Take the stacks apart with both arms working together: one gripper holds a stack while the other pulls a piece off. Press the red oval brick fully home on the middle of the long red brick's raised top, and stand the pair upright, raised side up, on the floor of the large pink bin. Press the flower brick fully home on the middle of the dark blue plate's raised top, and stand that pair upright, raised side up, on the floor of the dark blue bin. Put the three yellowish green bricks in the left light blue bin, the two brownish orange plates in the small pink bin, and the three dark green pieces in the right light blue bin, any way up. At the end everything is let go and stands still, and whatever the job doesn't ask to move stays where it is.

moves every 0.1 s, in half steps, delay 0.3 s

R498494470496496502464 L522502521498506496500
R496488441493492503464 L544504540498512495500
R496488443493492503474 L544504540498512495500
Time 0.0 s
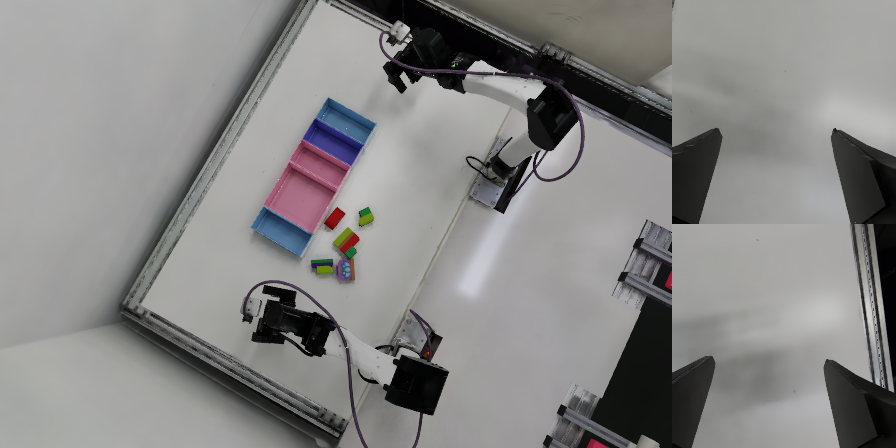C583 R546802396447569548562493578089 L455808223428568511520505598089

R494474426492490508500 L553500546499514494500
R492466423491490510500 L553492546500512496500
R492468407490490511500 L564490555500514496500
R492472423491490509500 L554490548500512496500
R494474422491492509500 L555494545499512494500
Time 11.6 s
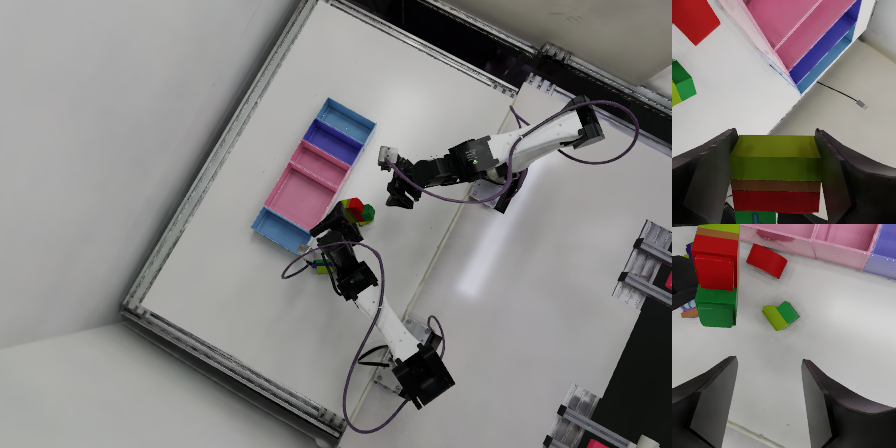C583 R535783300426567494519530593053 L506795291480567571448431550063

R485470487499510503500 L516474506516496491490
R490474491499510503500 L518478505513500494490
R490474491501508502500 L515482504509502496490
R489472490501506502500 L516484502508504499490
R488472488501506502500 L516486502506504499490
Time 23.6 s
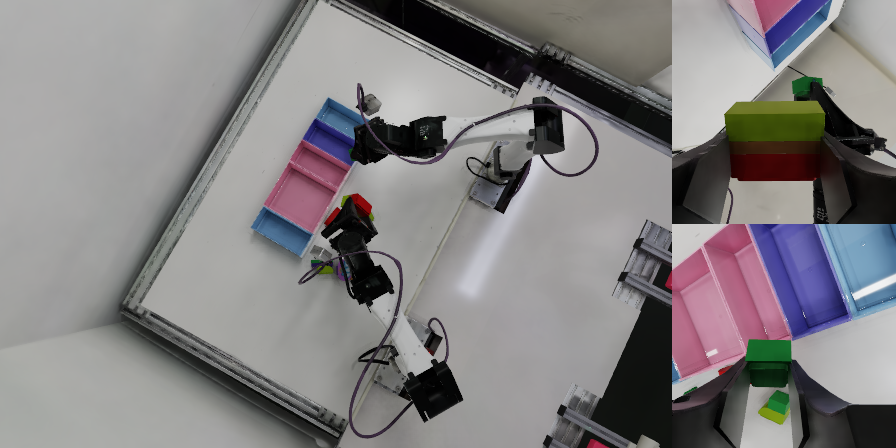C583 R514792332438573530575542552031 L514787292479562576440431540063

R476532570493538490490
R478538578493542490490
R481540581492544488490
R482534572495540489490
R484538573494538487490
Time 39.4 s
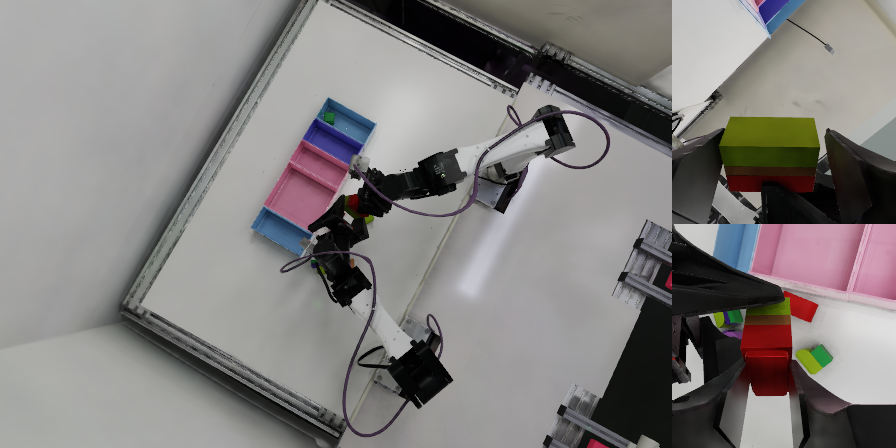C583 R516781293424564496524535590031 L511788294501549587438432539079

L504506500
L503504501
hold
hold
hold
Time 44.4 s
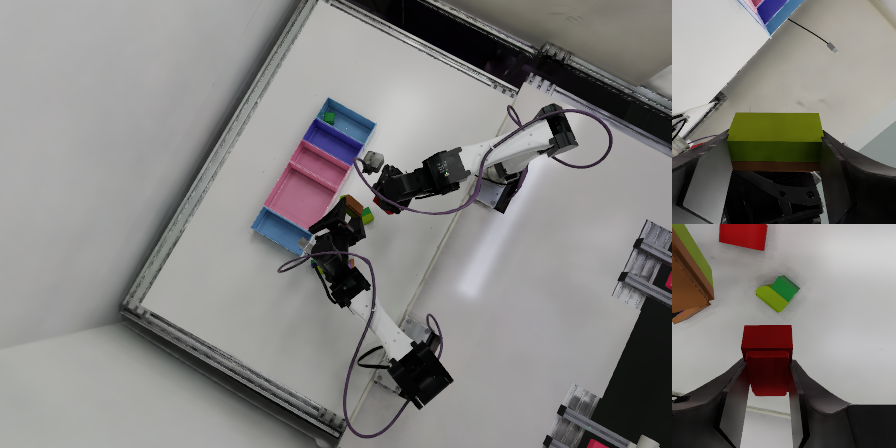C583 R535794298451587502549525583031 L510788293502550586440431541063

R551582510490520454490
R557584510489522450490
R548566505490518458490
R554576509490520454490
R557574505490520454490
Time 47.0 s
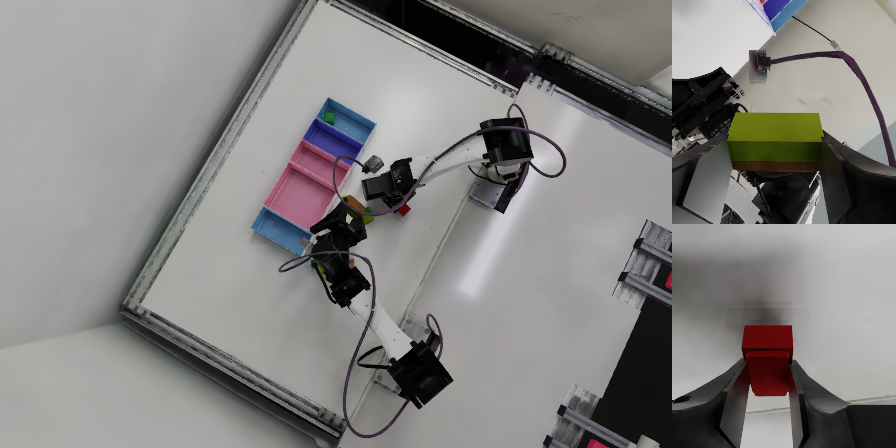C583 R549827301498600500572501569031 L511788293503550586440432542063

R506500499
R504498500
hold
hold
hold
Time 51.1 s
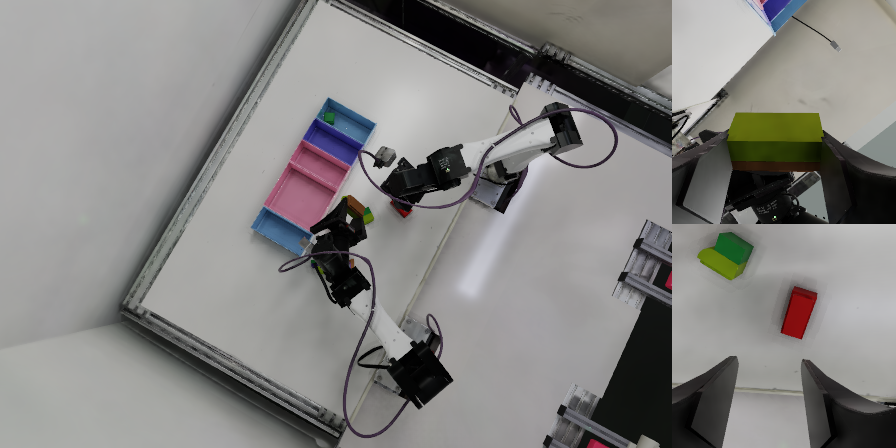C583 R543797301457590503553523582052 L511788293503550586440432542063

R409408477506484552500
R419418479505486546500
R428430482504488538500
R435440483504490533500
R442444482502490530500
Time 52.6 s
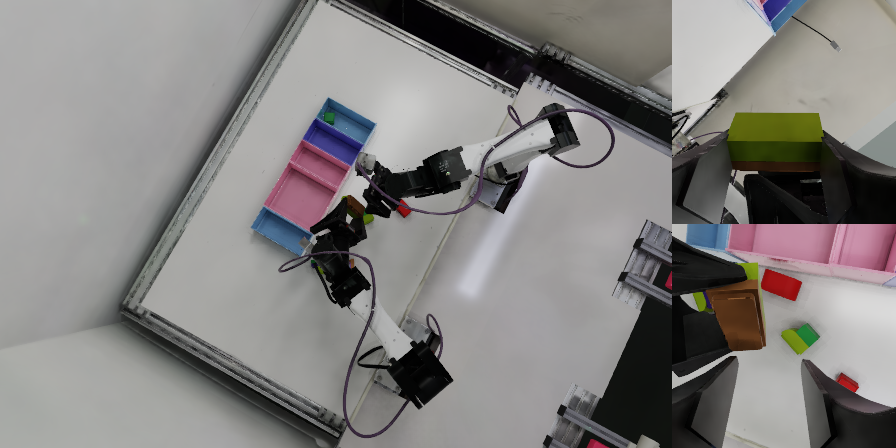C583 R522784296429570498529532590052 L511788293503550586440432542063

R476460491498498516500
R484472494500498511500
R492486497
R497496499
hold
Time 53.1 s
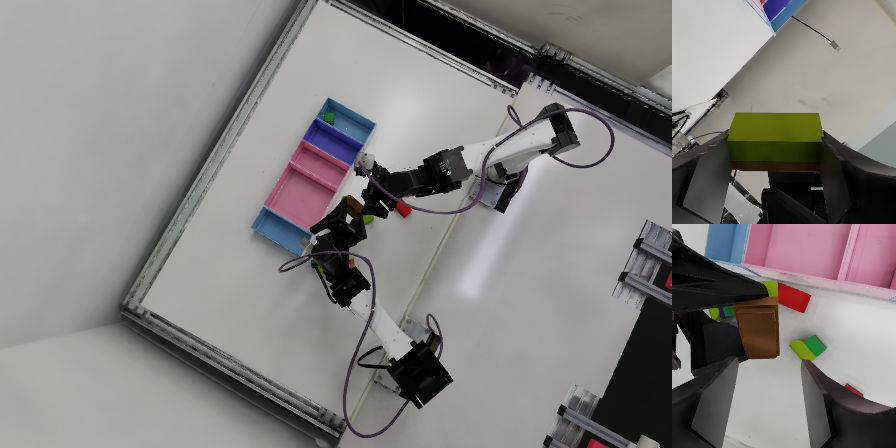C583 R519780295424565497526534590052 L511788293503550586440432542063

R503504501
R503504501
R503504501
R503504501
R503504501
R503504501
R503504501
R503504501
R497508497
R489514496497500497500
R482518495
R478514495
R477506493495498502500
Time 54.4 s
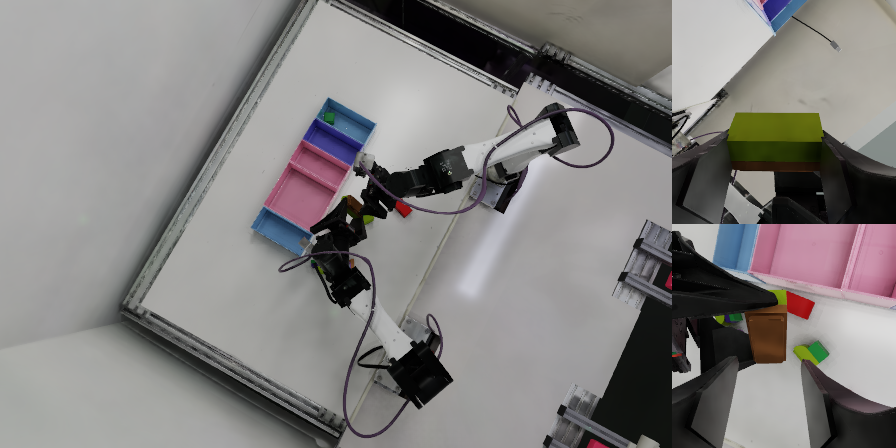C583 R518779294423564497525534591052 L511788293503550586440432542063

R477498493494498505500
R476494491492498506500
R475496494494498505500
R475498494494498505500
R479496496494498505500
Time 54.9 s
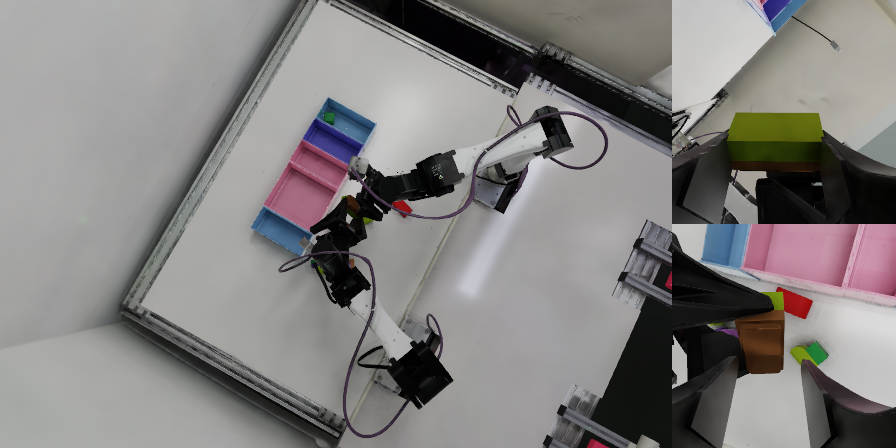C583 R517783294425566497526533591052 L511788293503550586440432542063

R484492498494498505500
R488490499494498505500
R489488500495498504500
R491490500495498504500
R491490500495498504500
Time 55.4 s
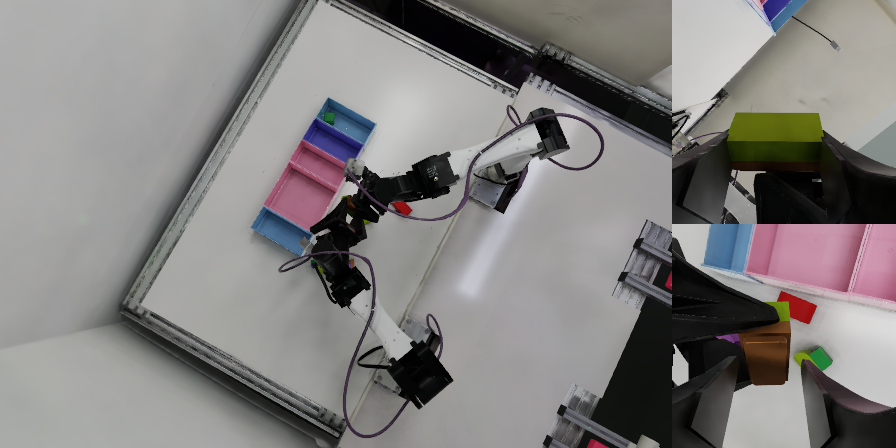C583 R514785293425566496525533591052 L511788293503550586440432542063

R491492500
R495494498
R497496499
hold
hold
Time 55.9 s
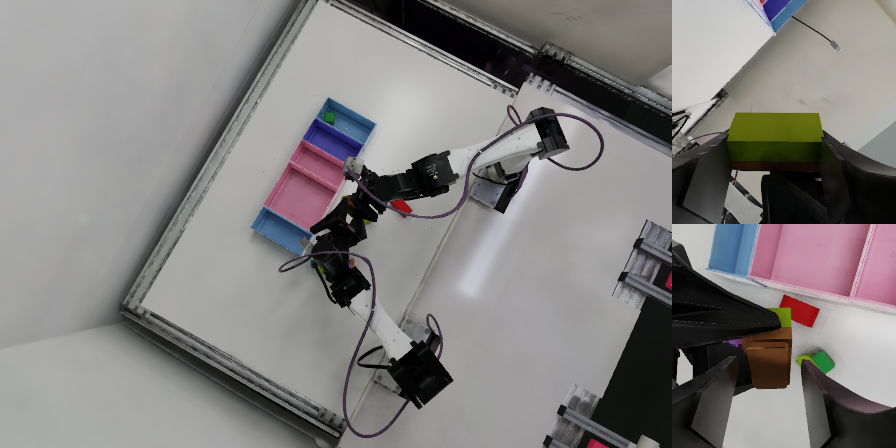C583 R513784293424565495524535590052 L511788293503550586440432542063

hold
hold
R501500502500502500468
R501500502500502500468
R501500502500502500477
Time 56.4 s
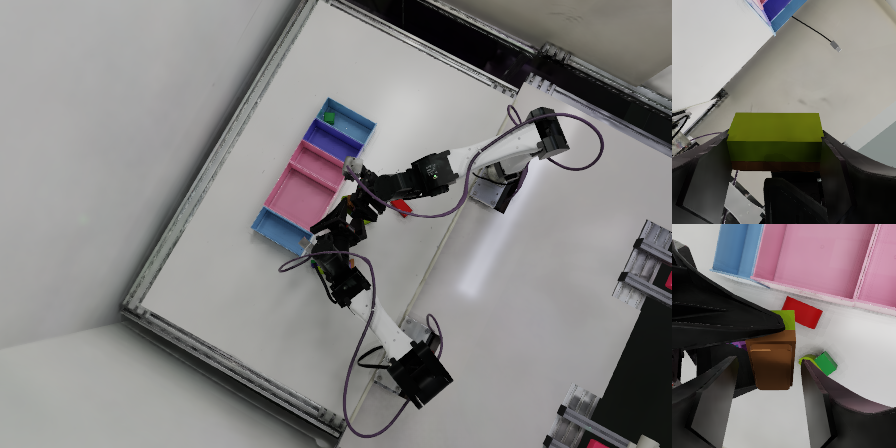C583 R513783293424565494523536590052 L511788293503550586440432542063

R501498497498500501491
R501498497498500501491
R501498497498500501491
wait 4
L500500500501500502517
L500500500501500502517
L500500500500500500515
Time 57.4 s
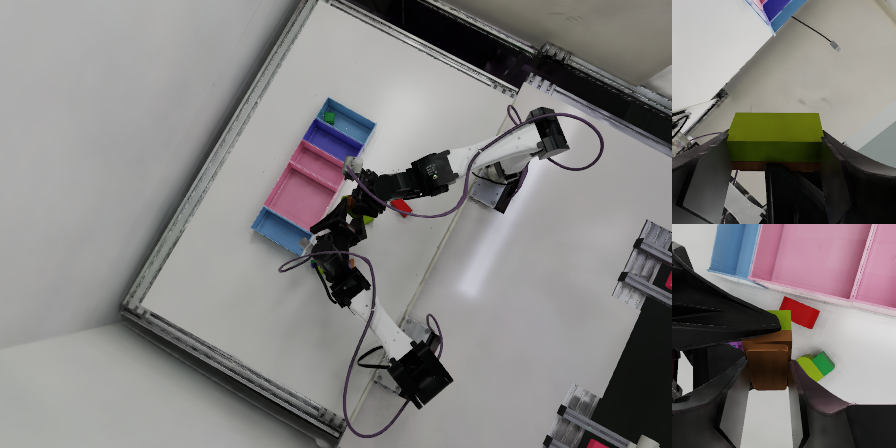C583 R513784293424565495524535591031 L511788293503550586439432542063

hold
hold
R503502501
R503502501
R503502503 L497502499
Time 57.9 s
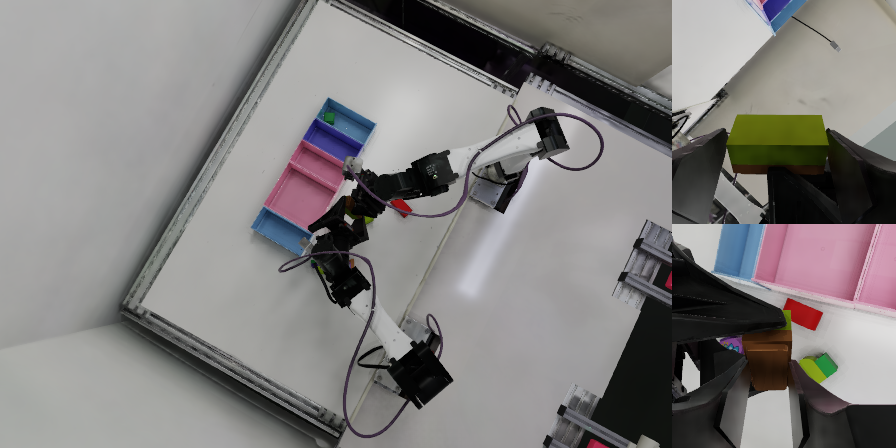C583 R513783293423564494523536590031 L511788293503550586439432542079

R503502503 L496504500
R503502503 L491508500
R503502501 L487510501
R503502501 L486512502503502501500
R503502503 L486514502
R503502503 L490514502
R503502503 L491512500
L495510498
L496512500
L496512500
L497512499
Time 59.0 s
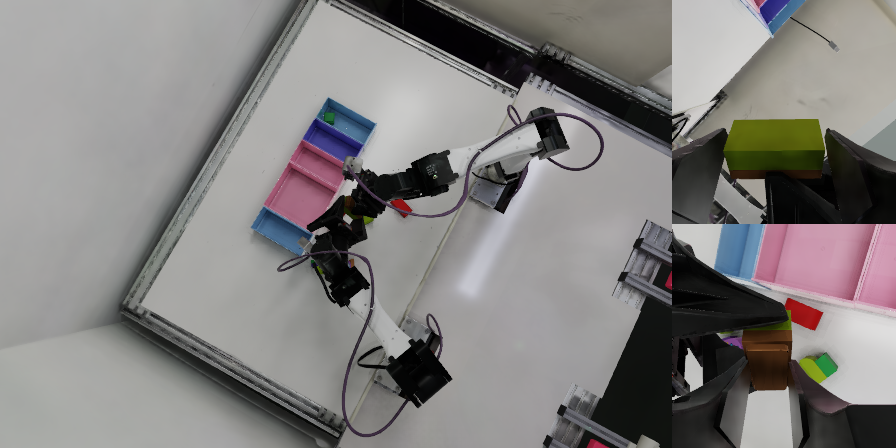C583 R513783293424564494523536590031 L510789294502550587440431541079

L499508498
hold
hold
hold
hold
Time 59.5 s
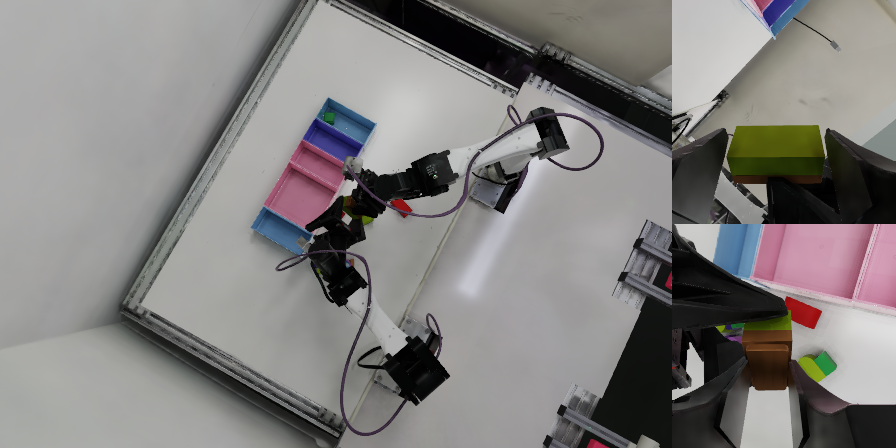C583 R513783293424565494524536590031 L510790293504549587440431542079

hold
hold
L500502500497498499473
L500502500497500499473
L500502500497500499480
L500502500497500499490
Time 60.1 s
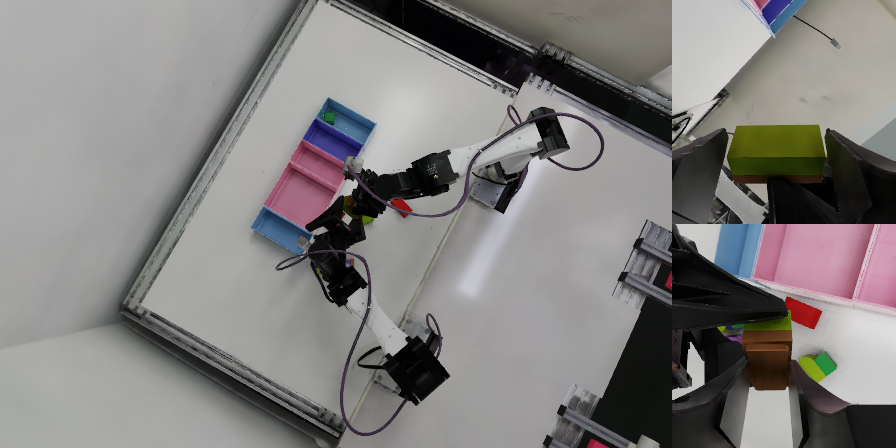C583 R513783293424564494524536590031 L510790294504549587441431542073

L499502498497500499490
L500502500497500499490
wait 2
R507492501
R516486502
R525478502
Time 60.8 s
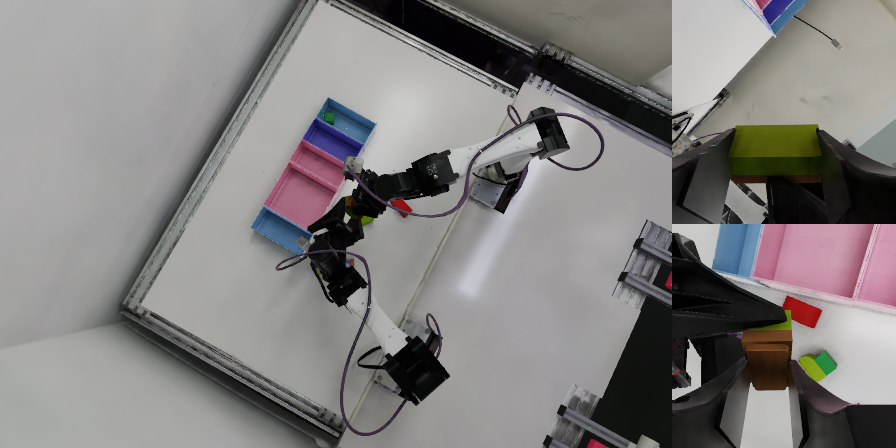C583 R513783293424565494524536590031 L510790293504550587441431542063

R531474506
R536470506 L495506498
R537470505 L489510496496494500490
R531474517506500495490 L484514494496490502490
R525478531510502493490 L480516494495488502490
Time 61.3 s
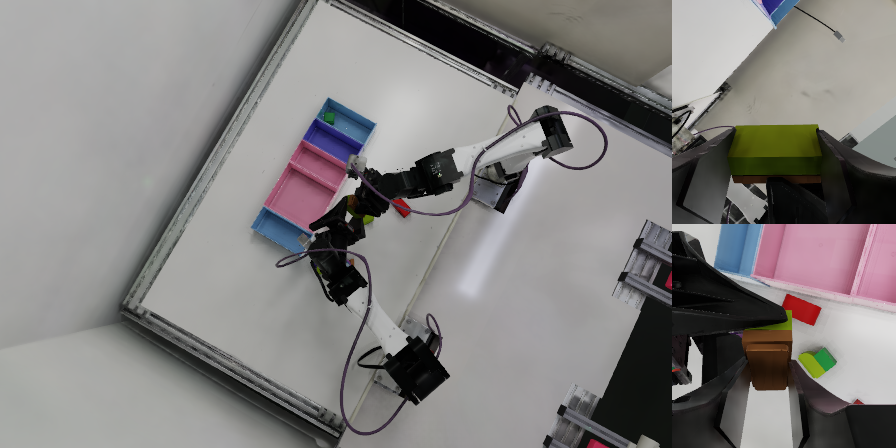C583 R516781293423564494524537590031 L512788294509548588442431543063

R504494553517504490490 L467520490488484503490
R476512565521502488490 L483516492487492499490
R456526574525502487490 L494510496486498498490
R446542575526502484490 L489502500485500500490
R446552570526500480490 L477490503484498503490
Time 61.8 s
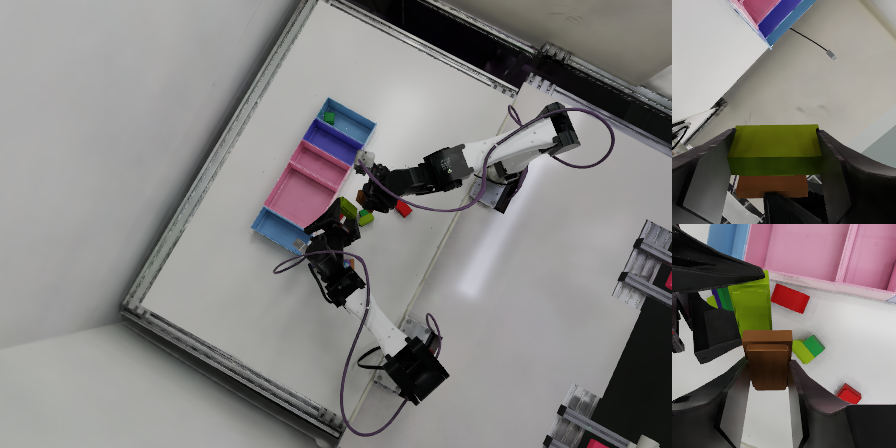C583 R519779297425566498527533590031 L506791293499552585439432541063

R446550570526500480490 L471486504483498505490
R442546572527500482490 L472492501480498504490
R440544572526500484490 L473498499477498503490
R441546570526498484490 L474502496475496502490
R437548565525498482490 L475500498475496502490
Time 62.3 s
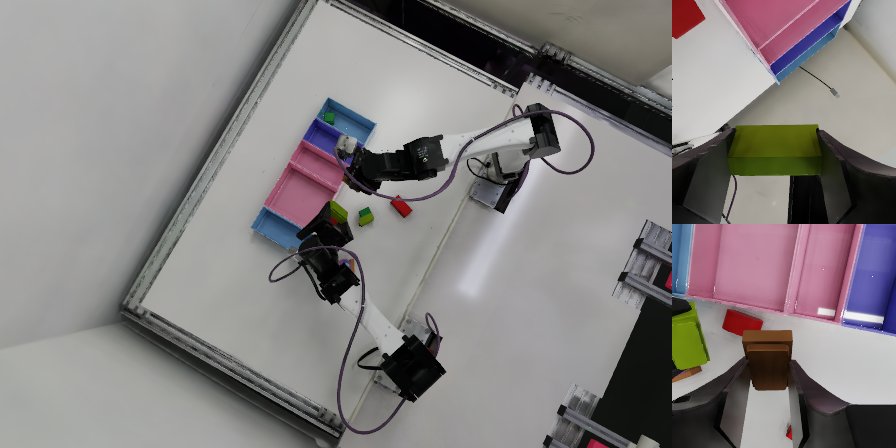C583 R511786311431572510533519592031 L499795290491565575436439546063

R432548563523498483490 L473500499475494502490
R428548558521500484490 L473500499477494502490
R427552552519500485490 L472502497477494502490
R424554545518500486490 L471500498477494502490
R421554539516498486490 L471500500477494502490
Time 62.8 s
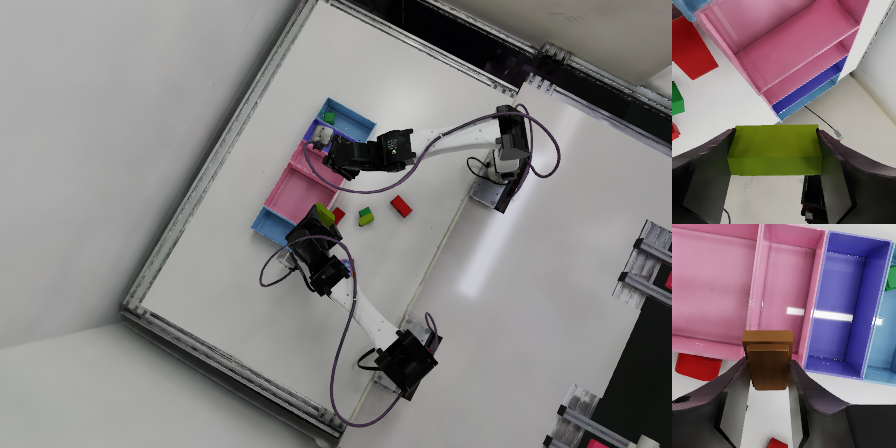C583 R498794325438575522536503593031 L490799288482579558433447551063

R423554539516498486490 L462500499472492501490
R425556538516500486490 L457506497466488502490
R452544530512500488490 L451508493461486502490
R477534521508500488490 L449514490460484503490
R502524514506498489490 L451516484459482501490
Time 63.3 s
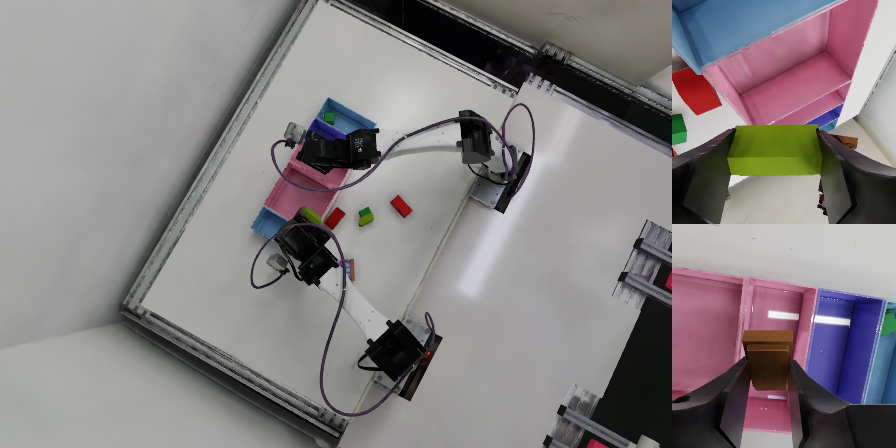C583 R482801331441575529537493592031 L480801286475588540429456554063

R500512511503498492490 L455516483459480501490
R498514510502498495490 L475508487471484498490
R497514508 L482504488475486498490
R495514509 L489502490477486497490
R498514505 L483498497479488498490
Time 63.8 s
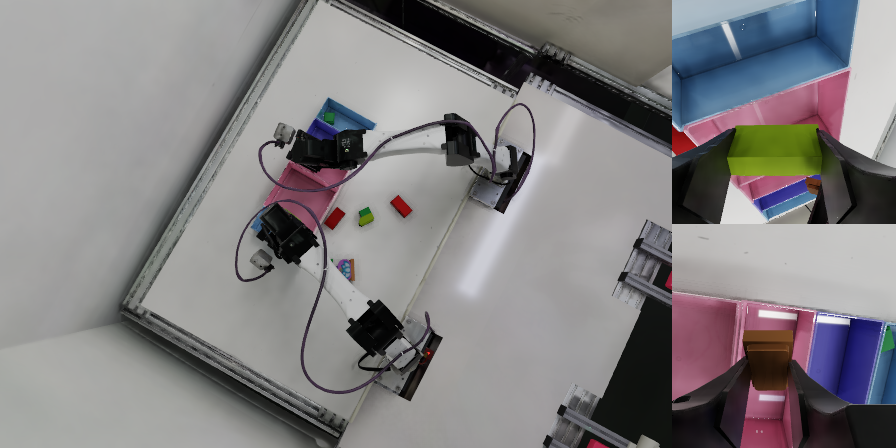C583 R480804333444576531537490592031 L467805284468594514425466557063

R500512500 L487500499484488498490
R501506497 L501500497489492496490
L506498499491494495490
R498498496 L503494503494494496490
R498498496 L497494508495494498490
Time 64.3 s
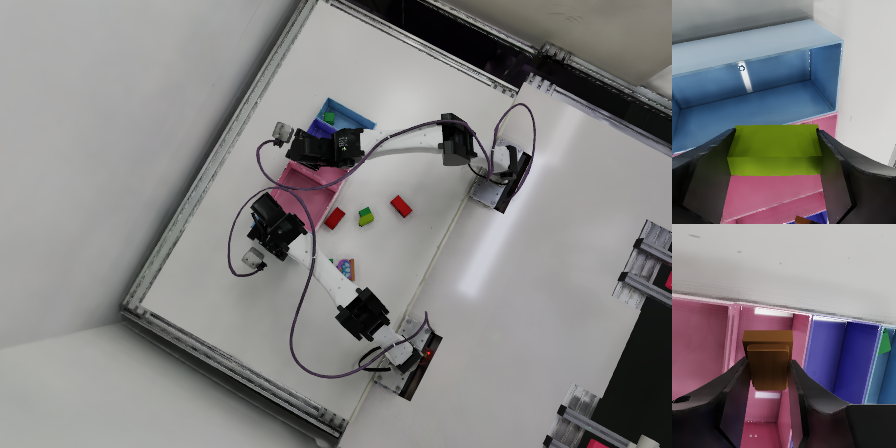C583 R480806334445577532537488592031 L461808282466594497421473555063

R498498496 L499498507492492497490
R498498496 L500500504492492497490
R498498496 L505496506497494497490
R498498496 L513494505
R498498496 L517490508
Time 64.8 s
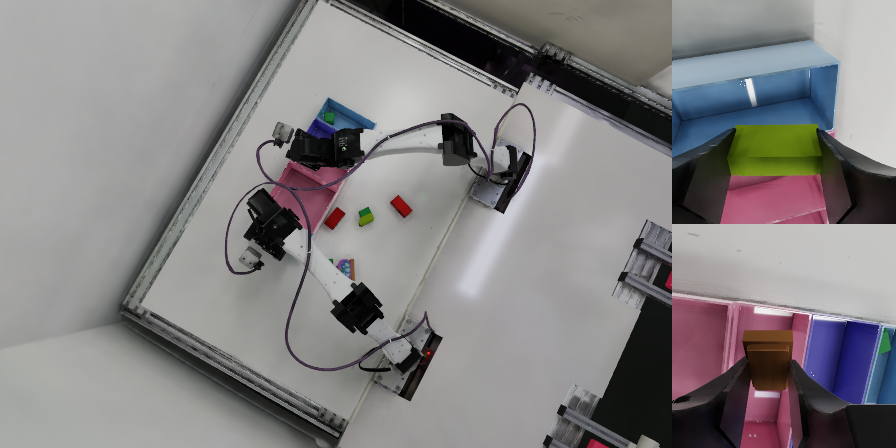C583 R480806334445577532537488592031 L458808280466593489419477554063

R498498496 L514488511
R498498496 L513488514505500498490
L514488516505500498490
L514490516505500498490
L510492513505500498490
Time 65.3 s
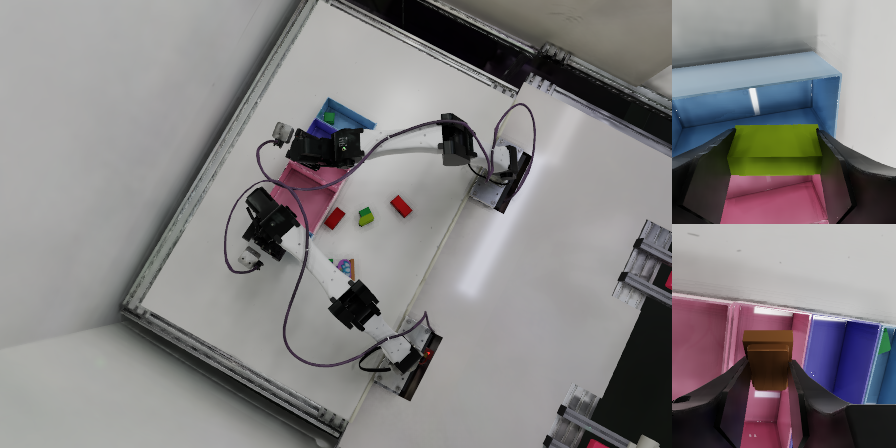C583 R480806334445577532537488592031 L458809279466593484418479553063

L510498509
L509500509
L508500508
L505498506
L504498505
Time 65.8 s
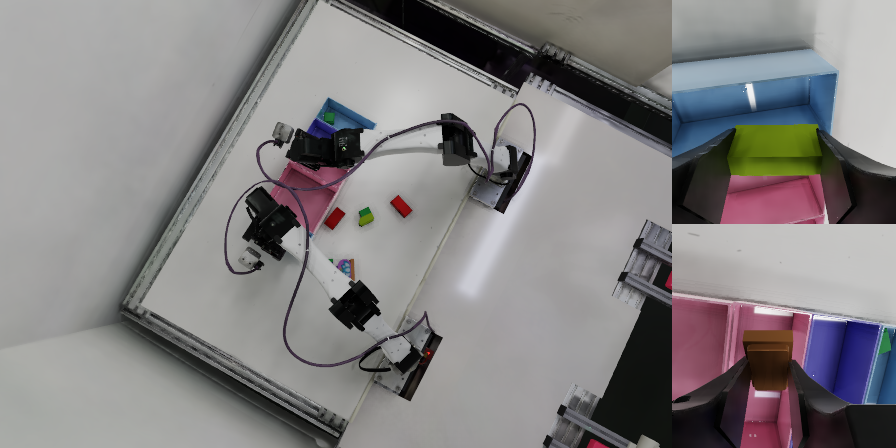C583 R480806334445577532537488592031 L458808280467593485417478552063

L503498503
hold
hold
hold
hold
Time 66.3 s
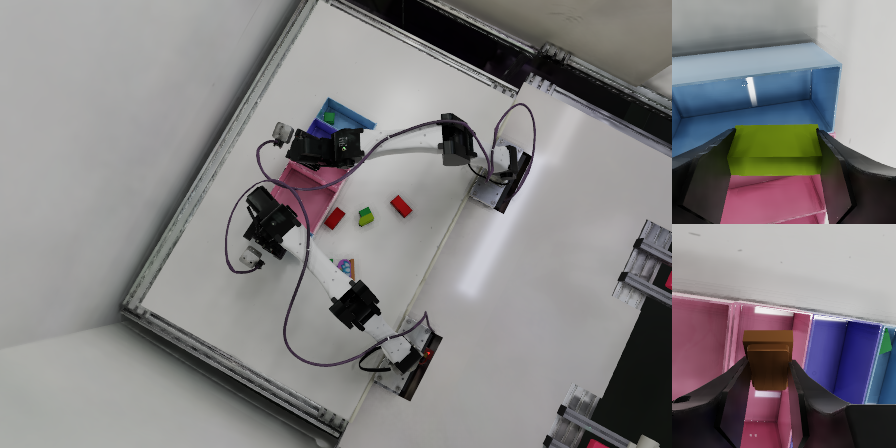C583 R480806334445577532537488592031 L459808281467594487417479552063

R500506500 L493508514
R503512501 L488518527
R504526500 L489538529
R511542500 L496564519
R511552500 L503582503494500496490
R506552499 L498586501
R500548500 L494586501
R500550500 L492576506
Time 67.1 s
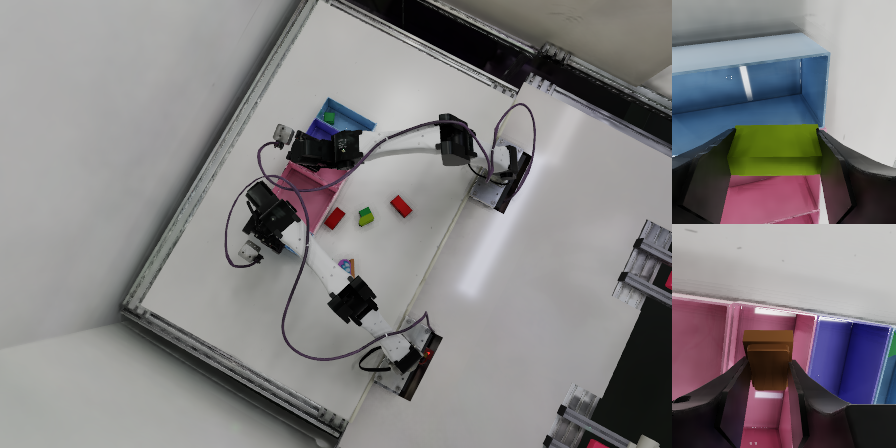C583 R480812334446578532536488592031 L458812284467594487418478553063

R500546500 L490564507
R500542500 L489552505
R500528500 L491536504
R502524499 L495528502
R506524499501500497514 L497524499500498500514
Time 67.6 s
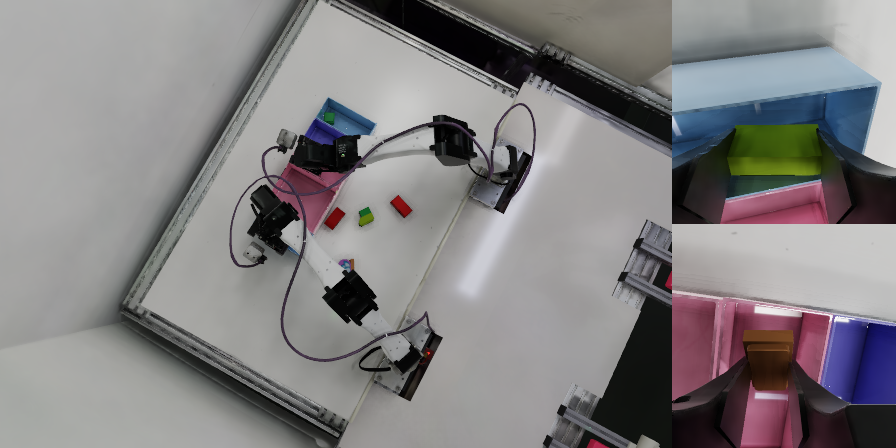C583 R480819334445577532537488592031 L458824284468594486418479553063

R511526500500500496508 L498520496499498498508
R513528501501500493506 L498522496499498498506
R512524501501500493500 L500522496
R507514501 L500522496
R505512502 L500518496
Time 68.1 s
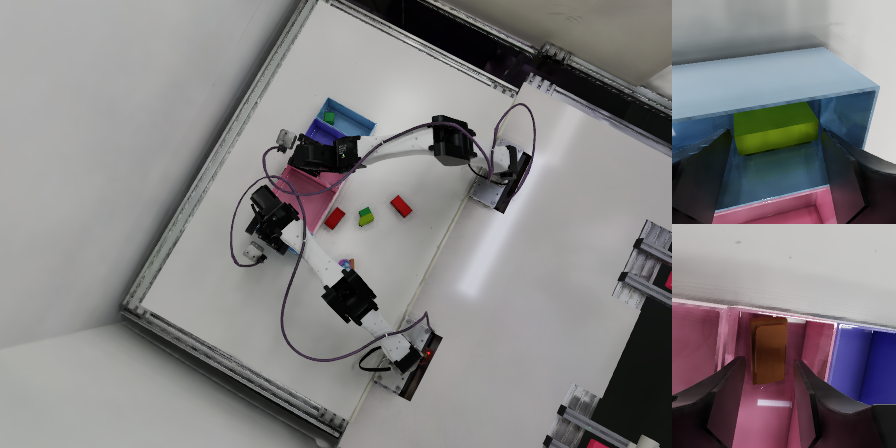C583 R479820334443576532537489592039 L457825285467593488418478552072

R505512502 L499516498
R505512502 L499512498
R504510500 L500508500
R504480500 L501472502
R504446500 L502436504
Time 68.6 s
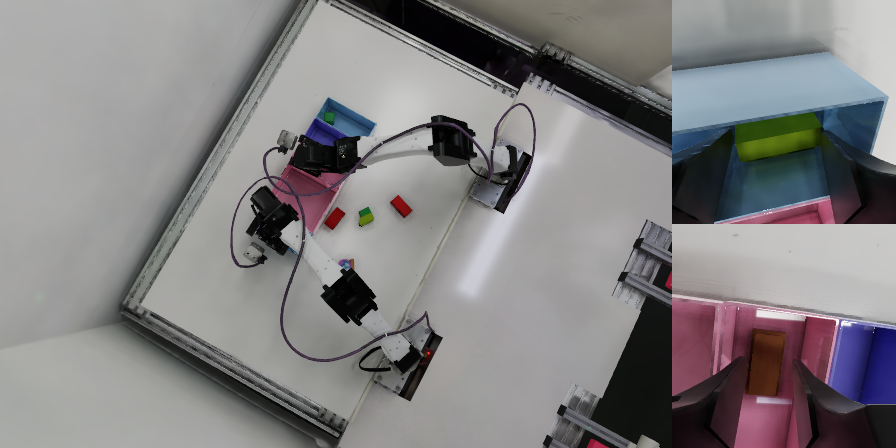C583 R480821334444576532537489592038 L457827284467594487417479552071

R514408492497504497500 L508398499499506503500
R514372483496510500500 L513366494497512503500
R534380463488520499500 L530374478494524505500
R557398446485530496500 L543378468490534507500
R568424446486530493500 L545394464489538509500
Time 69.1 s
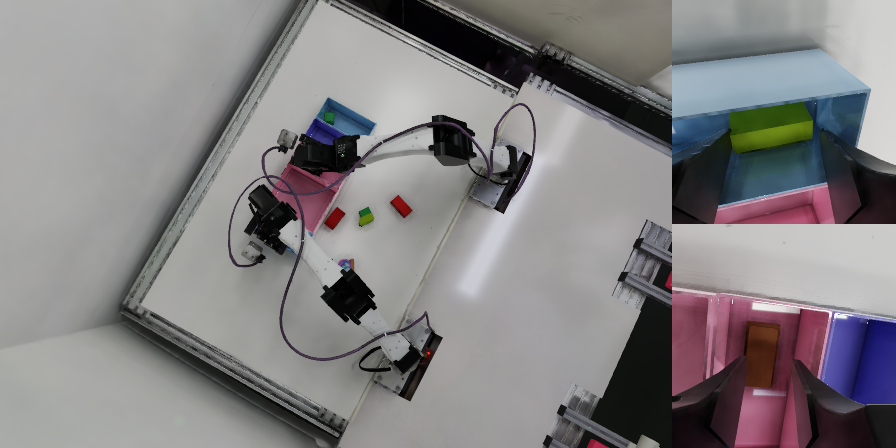C583 R481817334448579532538487592038 L457821285468594487417478552071

R578436444486536493500 L545392464490542511500
R575428447484540498500 L542396466489546516500
R567428455485540500500 L535408469491542515500
R568436452486542502517 L532408468490544517482
R572448450485542500517 L531404471493544518482
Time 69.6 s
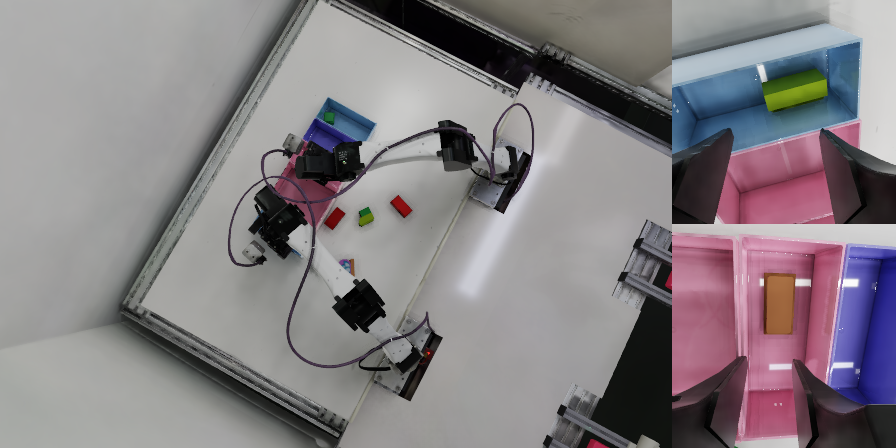C583 R490813325459585532548490587038 L464810281466593488426482565071

R570454456487540501512 L528410470493542518487
R576466453487540499500 L530408469494544520500
R575474451486542498500 L530408469492544521500
R571478453484540498500 L530414469491542519500
R571490449483540497500 L529412472491542519500
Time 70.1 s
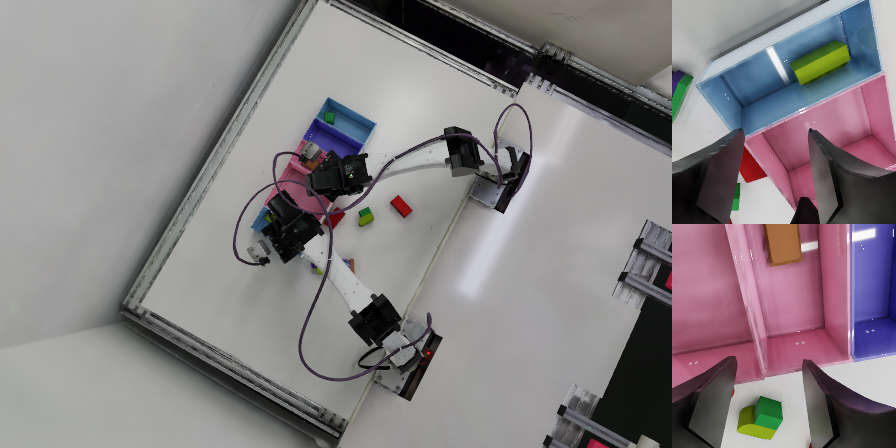C583 R501813314471590532565494576054 L472801276462592492444483581053

R572500446481538496500 L530416469491542519500
R569502443481538497500 L530418465491542519500
R566506442479538498500 L535420465490548522500
R559506441480536500500 L538420468489552525500
R537490455483528505500 L526434475490542522500
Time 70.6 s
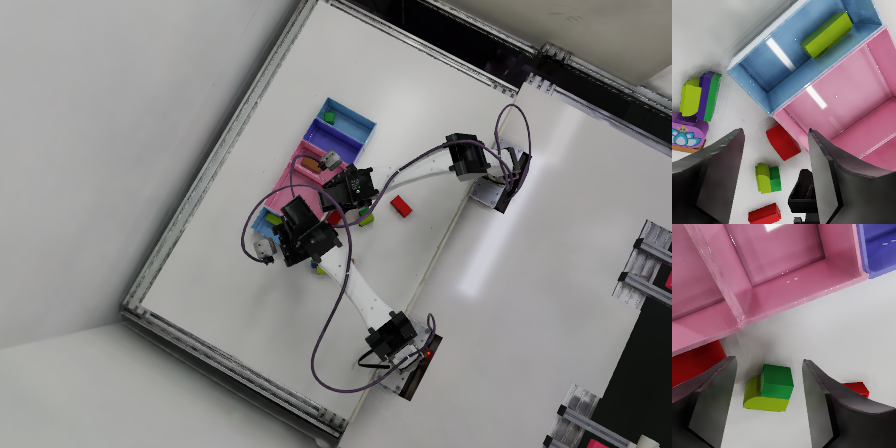C583 R514820306484594531579494561054 L478791272456590498464485592053

R513472470487520510500 L526438480488542523500
R497456484490512513500 L523444479487544525500
R491450491492508512500 L532446475484550527500
R497450493496506511500 L537438475484554529500
R500452496497504508500 L536428477488556532500
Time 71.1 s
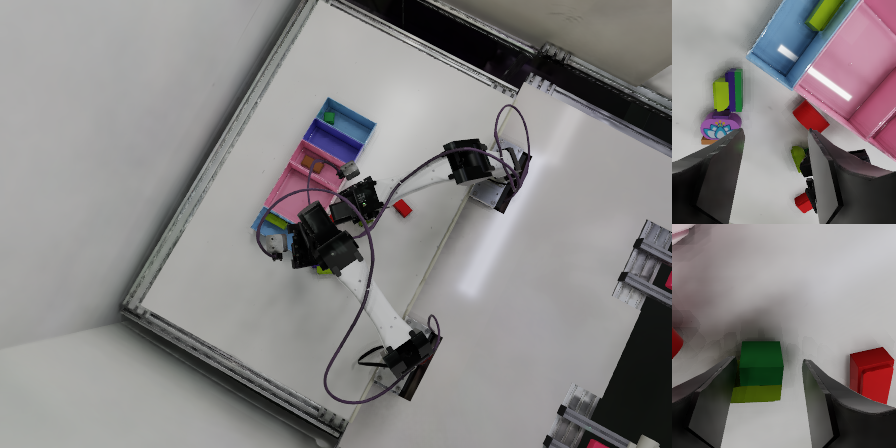C583 R523828298493596526587493548054 L486784268451587505491489599053

R501456497497502508500 L533432476486556532500
R501468497 L532436475485556531500
R505486498 L531438475485556531500
R509504500 L530444478484554533500
R509512500502500495500 L530448480484554533500
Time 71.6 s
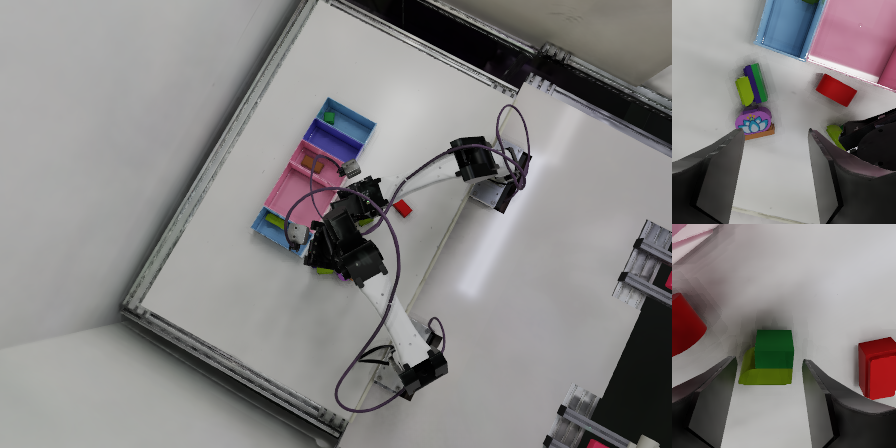C583 R521822297488596524589500546054 L495779265446583514521498598053

R504510500 L530452484483552536500
R503510501 L527456488484552538500
R501510502 L513462490490536531500
R500510500 L509462491491532530500
R500510500 L506462493495528528500
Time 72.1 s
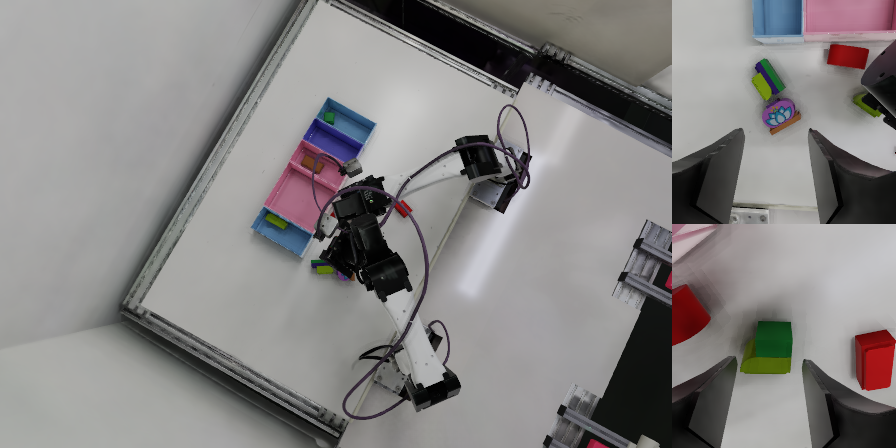C583 R522820297488596524589500546054 L504774263442578525554514583053

R500510500 L509464491495530528500
R498510501 L506464493497522523500
R498510501 L502462495499518522500
R498508501 L500464496499518522500
L506466495499520522500
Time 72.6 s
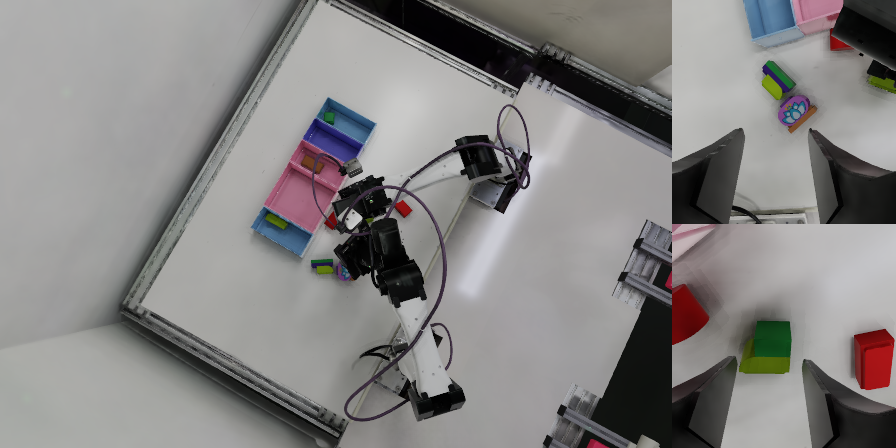C583 R522820297488596524589500546054 L509773262440574530566525571053

L508466492499522522500
R498496501 L504462494501518522500
R498496501 L498466495504512518500
R498496501 L492468497505506515500
R498496501 L490472498506502513500
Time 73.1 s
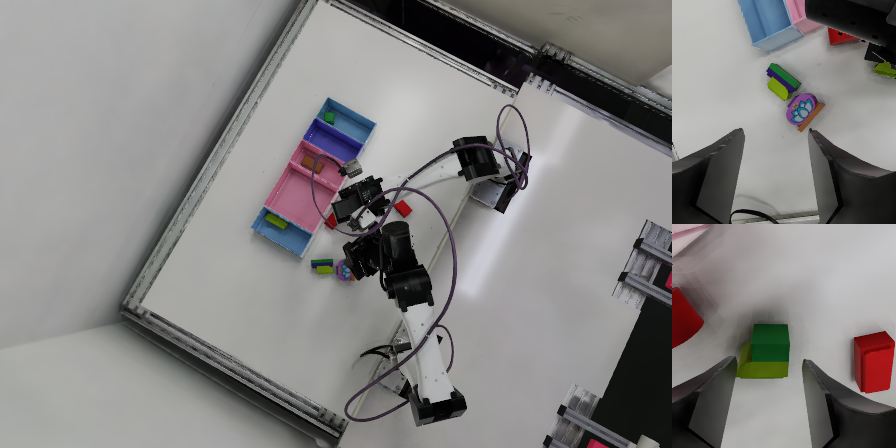C583 R523822297489596525589498546054 L511773262439572534572532561053

R498496501 L490470498507502510500
L492470497507502510500
L492474497506502508500
L495480498505500506500
R498496501 L498490501
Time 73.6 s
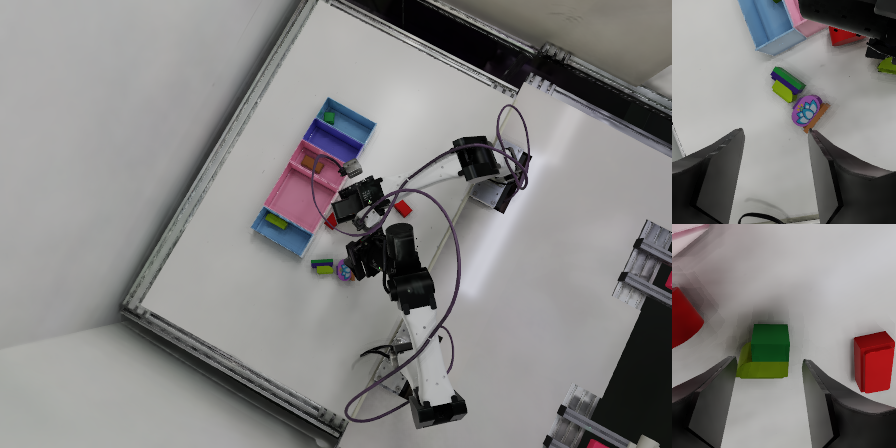C583 R523822297489596525589498546054 L511771262438569536574535558053

R498496501
R498496501
hold
hold
hold
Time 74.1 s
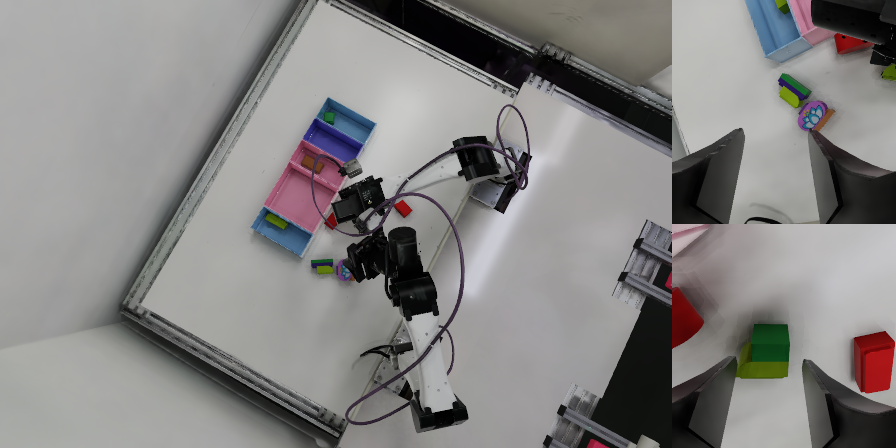C583 R523822297489596525589498546054 L511768261436566538572537558053

L513498501494514507500
L526496499489526514500
L535498500484538523500
L537502495482542528500
L531506495482542532500
L529510500481540535500
L527512506481540537500
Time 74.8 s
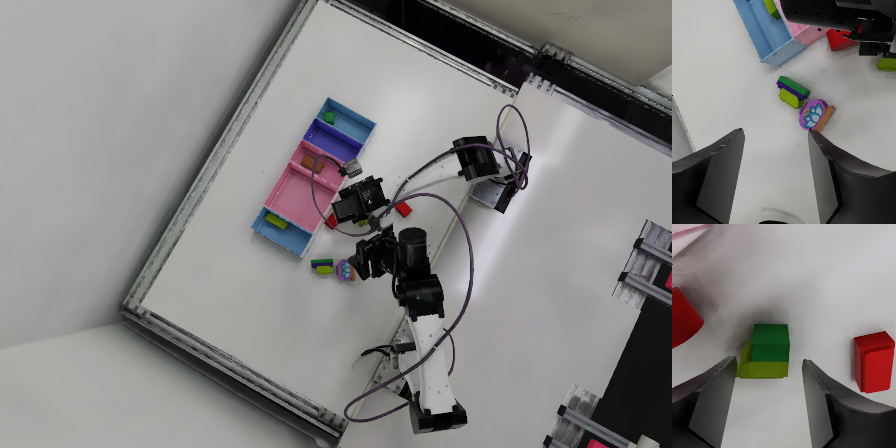C583 R523822297489596525589498546054 L515768262437565543577543547053

L527512508482538539500
L527512508484538538500
L525508506485538540500
L526508508487538539500
L526510508485538540500
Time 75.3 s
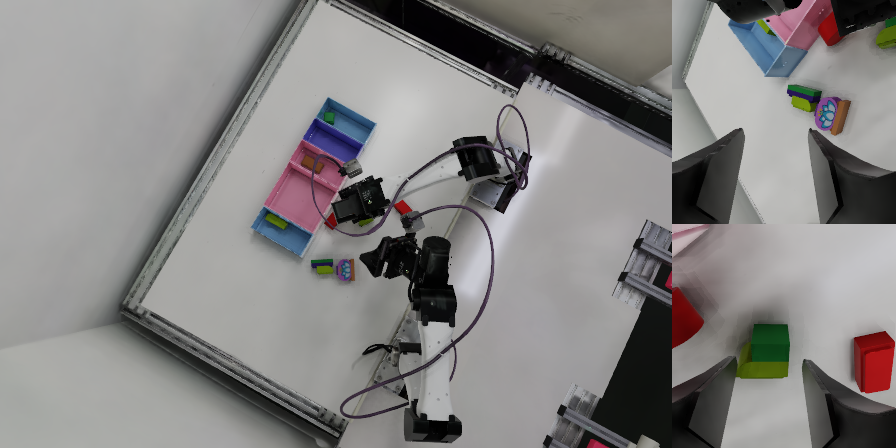C583 R523822297489596525589498546054 L524771263439558554575564516053

L523522516485538540500
L521532523486536541500
L518546531486534543500
L519552538489536544500
L519554544491536543500
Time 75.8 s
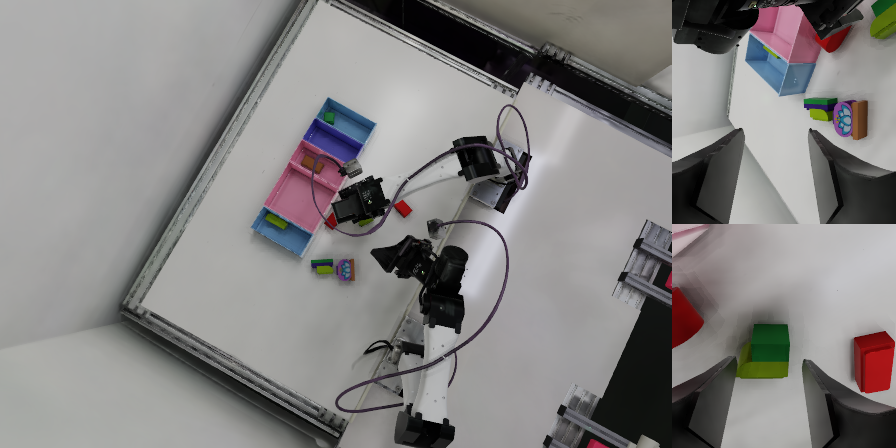C583 R523822297489596525589498546054 L530775265441551563561579494053

L518552547493534543500
L515532539497526532500
L514522537499522527500
L513516534502520523500
L513522529499518522500
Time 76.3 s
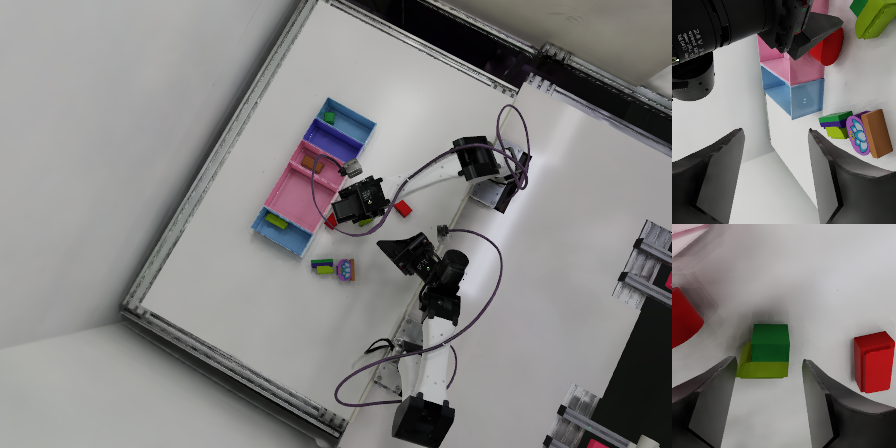C583 R523822297489596525589498546054 L533788269444544570536589473053

L512528521498518521500
L509516516499514513500
L506512515500512511500
L508512514500510509500
L508520514498512510500
